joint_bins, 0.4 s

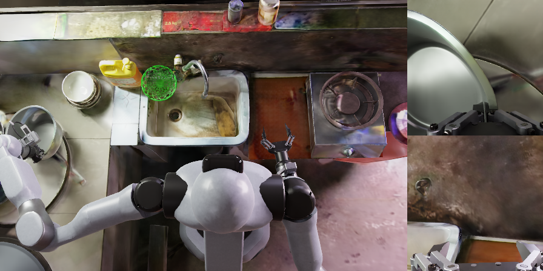R joints -126 75 35 134 10 6 -5, 300 -209 141, 96 14 -26, 15 -99 1, 90. L joints 151 -22 -107 -73 -3 -2 69, 182 771 123, 9 6 -99, -81 -58 -11, 2. Camera -28 -6 1487, 21 7 -98, 1 -100 -6

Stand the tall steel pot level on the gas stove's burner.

128 128 128 128 128 128 128 255 129 126 116 126 131 129 139 0
